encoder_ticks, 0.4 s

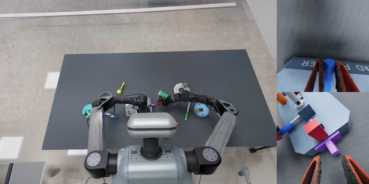R joints 16 135 -71 0 -36 -4, 412 -98 81, 6 72 -69, 84 -41 -36, 23. L joints -19 168 -72 16 91 74, 321 21 56, -14 -1 -99, -18 98 1, 14. Camera 23 44 1189, 40 1 -92, -3 -100 -2
2233,3581,1238,2045,1639,2007,23,1828,3956,1224,2226,3080,2889,14

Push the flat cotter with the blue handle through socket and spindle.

2233,3581,1238,2045,1639,2007,24,1823,3956,1213,2223,3075,2900,0
